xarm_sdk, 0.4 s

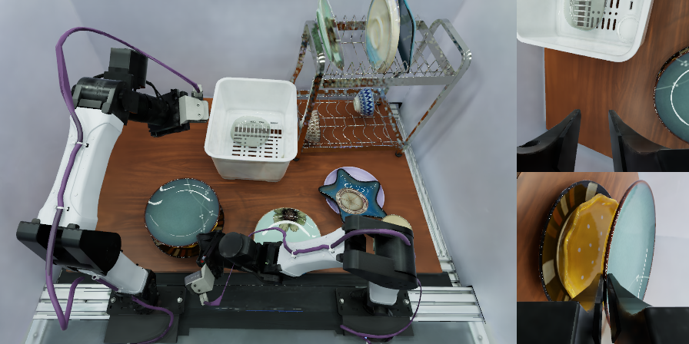R 143 168 102, 25 87 -42, 38 31 87, 5. L 366 212 320, 45 -50 -74, -88 -11 -45, 30. Camera -114 27 875, 52 -2 -85, 0 -100 2
right.set_servo_cartesian([142.5, 168.1, 101.7, 115.9, -14.6, 157.1])
right.set_gripper_position(47)
left.set_servo_cartesian([365.6, 211.8, 320.3, -148.5, -29.8, -99.5])
left.set_gripper_position(290)

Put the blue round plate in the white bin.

right.set_servo_cartesian([210.6, 146.1, 193.0, 112.4, -7.2, 149.0])
right.set_gripper_position(0)
left.set_servo_cartesian([365.7, 212.4, 322.3, -147.9, -29.5, -99.6])
